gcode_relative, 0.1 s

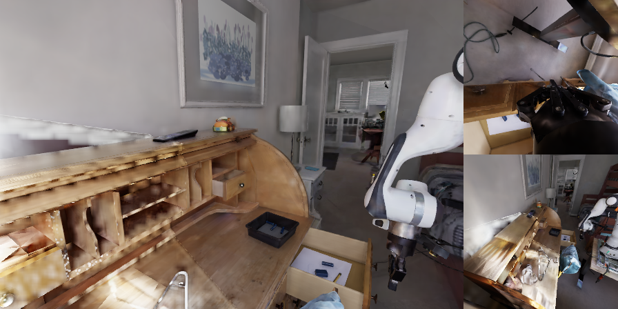R 314 -117 -35, -2 26 -97, -38 89 25, 0. Camera 167 679 543, 75 -63 -21, -64 -76 -1

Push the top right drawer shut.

G91 G1 X1.3 Y0.6 Z-9.8 A0.0 B0.1 C-1.1 S0.2
